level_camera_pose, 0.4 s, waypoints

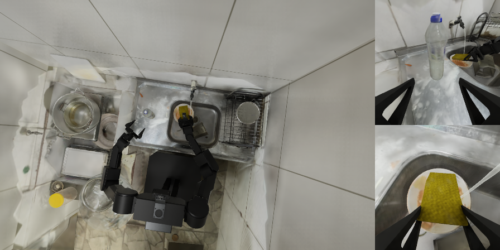R -23 1561 155, -15 74 65, 97 0 23, 67. L -357 1442 84, 61 26 75, 78 0 -63, 91. Camera 1566, 0 100 6, 100 0 0
R494890289485574565597500523067 L411861271561526575578500437091

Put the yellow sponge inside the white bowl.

R494896288485576564597501523054 L411861271561526575578500437092
